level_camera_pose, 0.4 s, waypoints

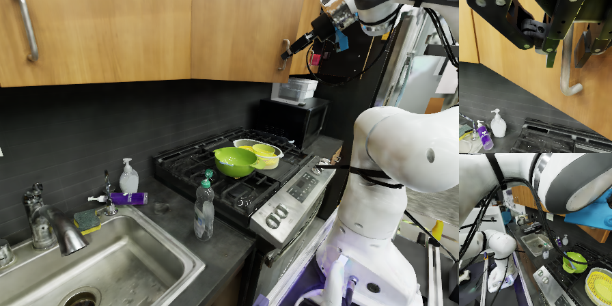R 200 -5 864, -70 68 24, 32 1 95, 27. Camera 727, 4 41 91, 100 -9 0
R550499466430568524532501595027

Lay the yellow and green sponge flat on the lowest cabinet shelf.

R557499464430567525533500594028
